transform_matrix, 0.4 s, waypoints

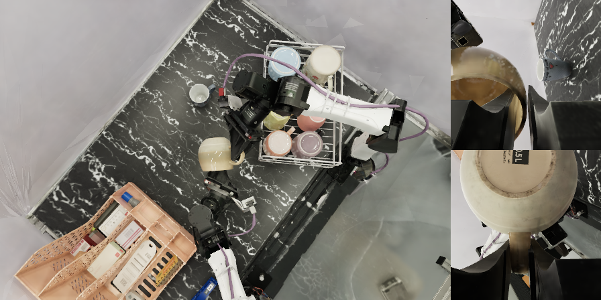R 317 -21 275, 7 84 -53, -38 -47 -80, 16. L 337 13 194, 20 -97 -14, -21 10 -97, 8. Camera 278 68 1057, 9 -10 -99, -78 -62 0
right matrix: 0.922 -0.380 0.075 0.317 -0.262 -0.468 0.844 -0.021 -0.286 -0.798 -0.531 0.275; gripper: 0.016
left matrix: -0.958 -0.207 0.200 0.337 -0.223 0.098 -0.970 0.013 0.181 -0.974 -0.140 0.194; gripper: 0.008

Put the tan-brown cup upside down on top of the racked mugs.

right matrix: 0.927 -0.367 0.079 0.319 -0.258 -0.469 0.845 -0.023 -0.273 -0.803 -0.529 0.275; gripper: 0.000
left matrix: -0.958 -0.215 0.190 0.334 -0.215 0.101 -0.971 0.013 0.190 -0.971 -0.143 0.194; gripper: 0.032
